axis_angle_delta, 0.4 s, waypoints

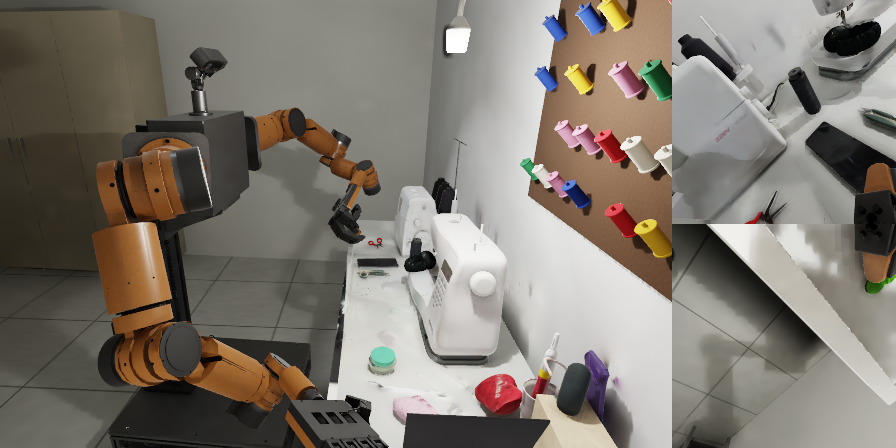R 438 -734 22, 1 -31 -95, -4 95 -31, 70, tips -94 -72 151, -117 -142 154, -94 -162 152, -38 -90 42, -19 -109 34. L 392 262 125, 67 3 -74, 5 -100 0, 44, tips -97 76 147, -100 121 152, -75 138 149, -37 91 42, -19 109 34. Camera 456 -1215 715, -10 93 -34, 99 10 0

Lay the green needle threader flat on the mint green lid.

right position: 0.0 -2.6 0.0; rotation: -0.54 0.58 -0.61 0.2; gripper: 7.0; thumb: 0.0 0.0 0.0; index: 0.0 0.0 -0.1; middle: 0.0 0.0 0.0; ring: 0.0 0.0 0.0; little: 0.0 0.0 0.0
left position: 0.0 0.0 0.0; gripper: 4.3; thumb: 0.0 0.1 0.0; index: 0.0 0.1 0.0; middle: 0.0 0.1 0.0; ring: 0.0 0.0 0.1; little: 0.0 0.0 0.0
